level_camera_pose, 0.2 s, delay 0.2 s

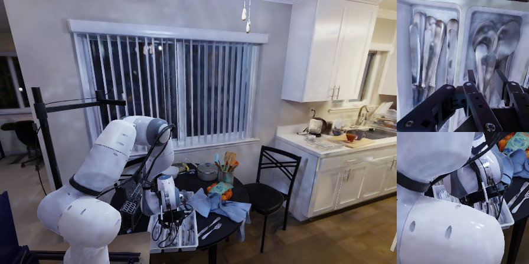R -140 853 890, 9 100 2, -98 9 -18, 30. Camera 926, 0 29 96, 100 0 0
R465713472509600502402509482030

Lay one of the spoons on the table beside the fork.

R464719473507600501403508479029
